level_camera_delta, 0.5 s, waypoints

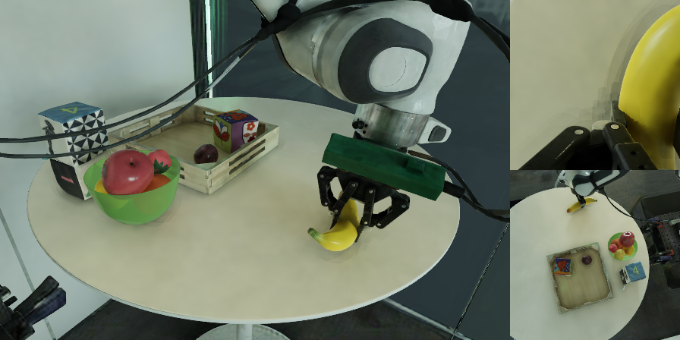R 159 346 430, -13 99 3, -90 -13 42, 35. Camera 368, 2 49 87, 100 -3 0

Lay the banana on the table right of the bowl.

R510502510503498498533
